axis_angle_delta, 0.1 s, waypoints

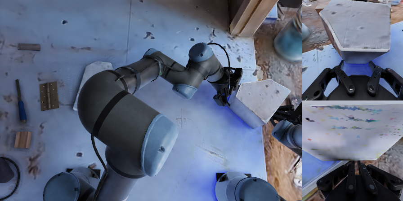R 328 -470 -11, 49 56 -67, 76 -66 0, 11. L 384 -309 23, -26 -58 -77, -92 40 1, 84. Camera 74 16 973, 29 2 -96, 3 -100 -1

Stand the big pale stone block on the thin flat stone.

right position: 0.2 0.3 0.5; rotation: 0.28 -0.13 0.95 0.5; gripper: 1.2
left position: -0.4 -0.4 0.4; rotation: -0.92 -0.28 -0.28 0.8; gripper: 7.5
